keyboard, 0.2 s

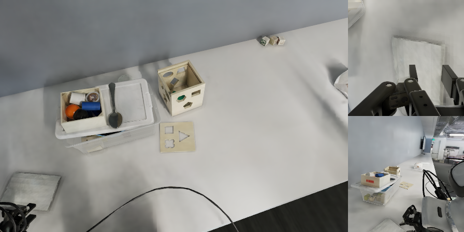R -439 748 130, 7 70 71, -11 72 -69, 35. Camera 811, 0 84 54, 100 0 0

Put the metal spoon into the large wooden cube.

> d12 r25 w15 k2 e4 j3 x1
